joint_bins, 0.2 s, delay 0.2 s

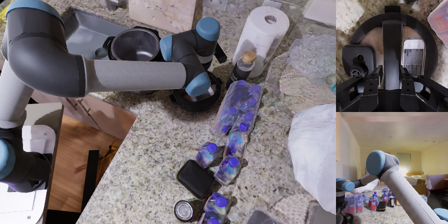R joints -165 -48 72 -116 -87 -3, 687 339 109, 2 5 -100, 32 -95 -5, 28. Camera 516 -208 878, 3 45 -89, 100 -7 0

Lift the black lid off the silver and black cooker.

127 128 128 129 129 127 125
